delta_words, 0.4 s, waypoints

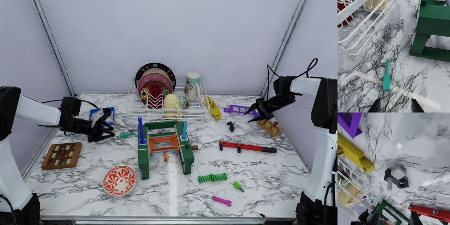R 382 561 646, -60 77 21, 42 53 -74, 34. L -242 580 557, 77 55 32, 37 1 -93, 36. Camera 652, 1 64 77, 100 -2 0

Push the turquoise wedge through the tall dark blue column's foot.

R right 0 tipaway 0 open 1 L left 17 down 16 away 9 tipnear 1 ccw 1 tipleft 3
